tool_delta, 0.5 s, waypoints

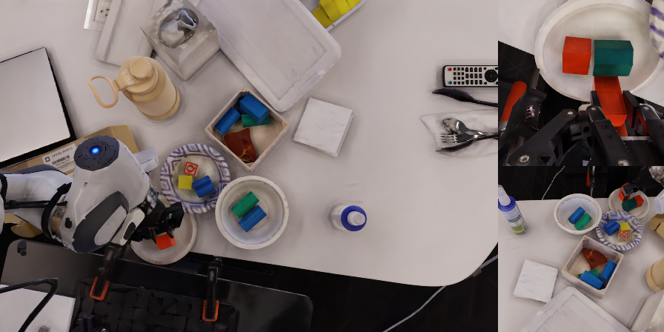R -181 1110 -55, 14 90 -41, 94 0 34, 29. Camera 1177, 0 100 8, 100 0 0

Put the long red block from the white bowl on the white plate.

R503505514499502498471
